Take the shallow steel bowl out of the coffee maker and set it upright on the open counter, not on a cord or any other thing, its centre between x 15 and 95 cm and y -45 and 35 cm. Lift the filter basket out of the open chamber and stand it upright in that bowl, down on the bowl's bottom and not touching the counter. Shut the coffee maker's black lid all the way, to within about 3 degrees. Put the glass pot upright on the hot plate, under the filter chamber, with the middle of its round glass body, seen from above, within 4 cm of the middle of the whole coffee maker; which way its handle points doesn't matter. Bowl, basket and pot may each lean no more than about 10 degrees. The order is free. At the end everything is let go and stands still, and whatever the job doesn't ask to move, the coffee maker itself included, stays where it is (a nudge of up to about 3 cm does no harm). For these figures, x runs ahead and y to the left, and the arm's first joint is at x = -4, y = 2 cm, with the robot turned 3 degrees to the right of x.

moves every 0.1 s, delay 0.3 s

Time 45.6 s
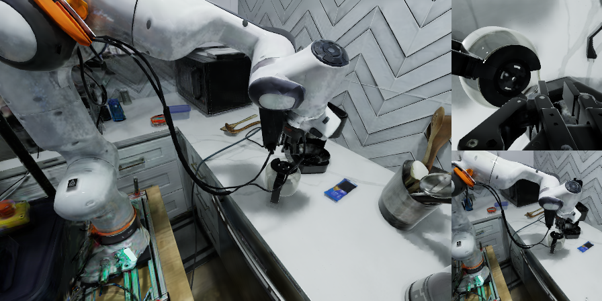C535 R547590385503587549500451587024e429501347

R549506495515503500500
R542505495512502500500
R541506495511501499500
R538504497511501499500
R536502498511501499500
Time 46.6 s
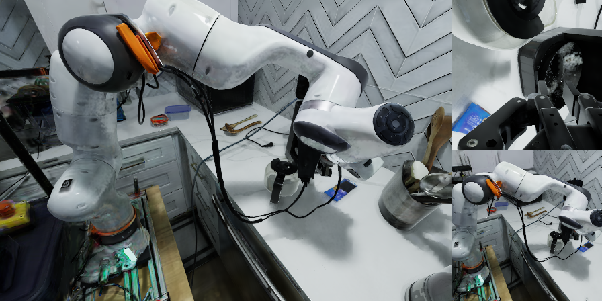C535 R573598381509571570509429570024e454512349

R516496501505499498500
R516496500505500498500
R515497500505500498500
R513496501505499499500
R510495501504499499500
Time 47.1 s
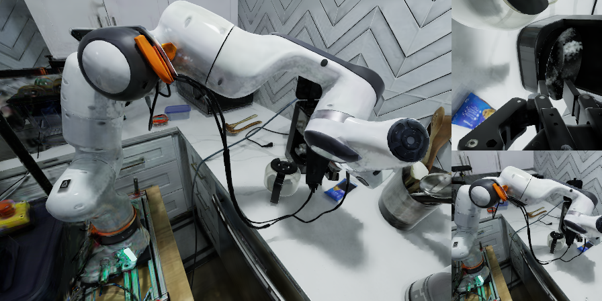C535 R578599380510568573510427567024e459516349

R508494501503498499500
R506493502503498499500
R505493502503499499500
R505493502503499498500
R504495501
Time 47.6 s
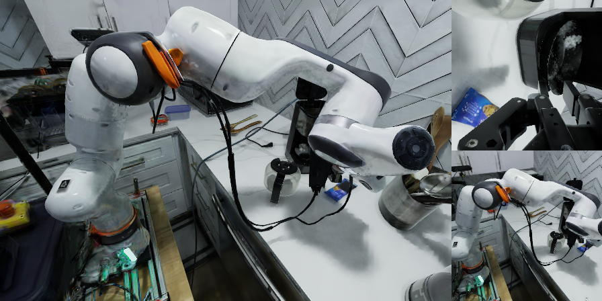C535 R580600380510566574510425566024e461517349

R503497500
hold
hold
hold
hold
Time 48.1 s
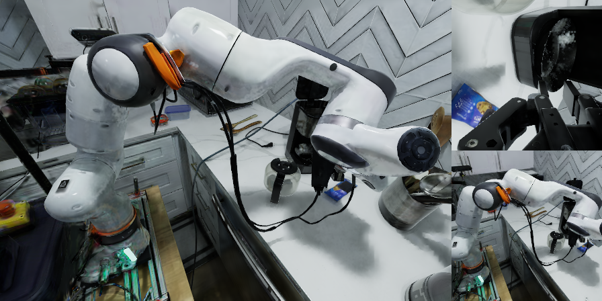C535 R581598380510564576508423564024e461518348

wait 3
R499505504
R498509509500501500500
R497520518500502500500
R496527523499503500500
R496528522499504500500
R495526521498504500500
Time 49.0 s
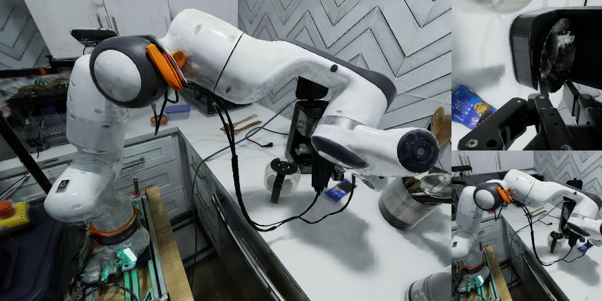C535 R582599381510563577508423563024e462518348

R496522517498503500500
R496518514498503499500
R496515510498503499500
R497513508499503499500
R497512507
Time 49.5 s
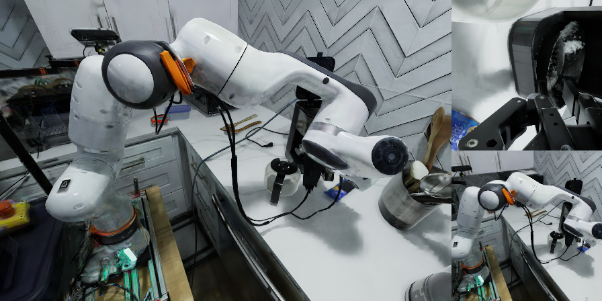C535 R581608390511563577510423562024e463520351

R498511506
R498511506
R498510505
R498509505
R498509505
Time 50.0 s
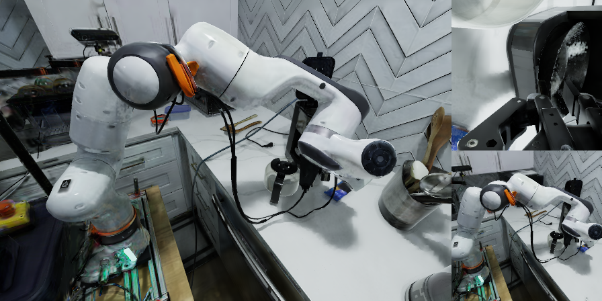C535 R581611393512563577511422562024e464520352

R498508504
R498507502
R498505501
R498504500
R497503500
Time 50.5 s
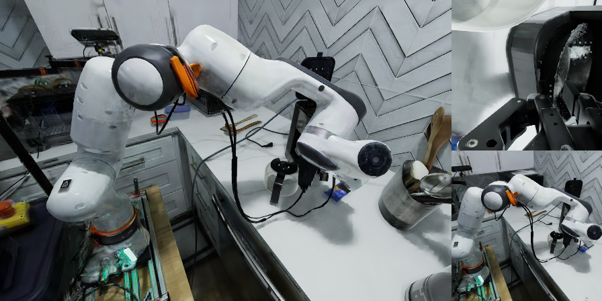C535 R582612395512563577511422562024e465521353

R496502500
R496500500
R497497499
R497496499
R498496498
